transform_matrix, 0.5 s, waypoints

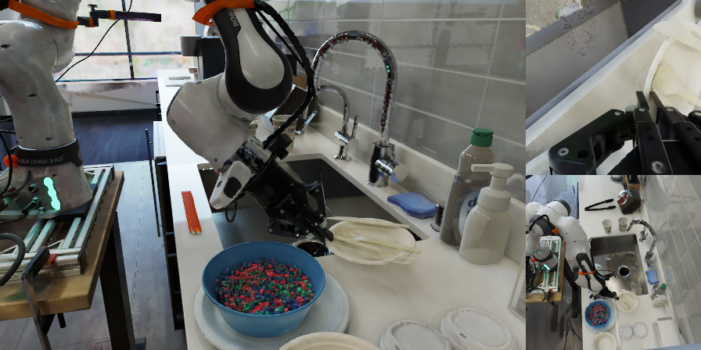R 513 -346 54, 68 -25 -69, 63 -26 73, 8. Camera 277 -892 403, 21 91 -37, 97 -22 0
matrix: 0.365 0.634 0.682 0.513 0.931 -0.262 -0.254 -0.346 0.017 0.728 -0.685 0.054; gripper: 0.008

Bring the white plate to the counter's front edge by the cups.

matrix: 0.360 0.638 0.681 0.507 0.933 -0.246 -0.263 -0.343 0.000 0.730 -0.684 0.065; gripper: 0.000
